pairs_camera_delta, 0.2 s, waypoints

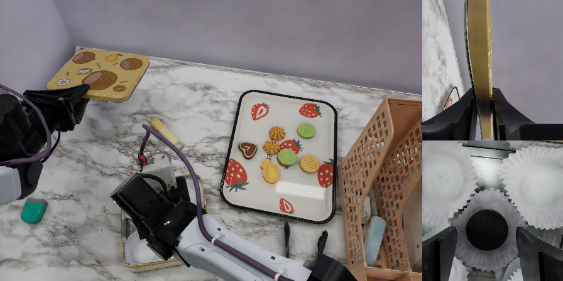R -99 162 737, -17 -9 98, 96 -23 14, 61. L -278 -105 734, 17 -71 69, 2 -69 -72, 12. Camera 752, 0 -54 -84

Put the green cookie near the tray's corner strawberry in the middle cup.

R: position x=+18 y=-41 z=-47 rotation rx=+4.2 ry=-2.9 rz=+4.0 grip=+1 | L: position x=+0 y=+0 z=+0 grip=-12
